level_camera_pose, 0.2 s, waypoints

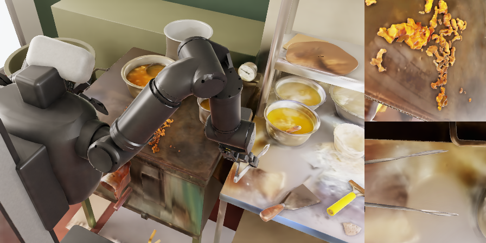R 245 920 783, 36 86 37, 87 -17 -46, 49. L -288 933 997, 70 71 3, 4 0 -100, 92. Camera 1006, 1 68 74, 100 -2 0
R561730446536586537587483454049 L428733499570571503504500400092

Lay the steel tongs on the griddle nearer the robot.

R551729450534586538591481464006
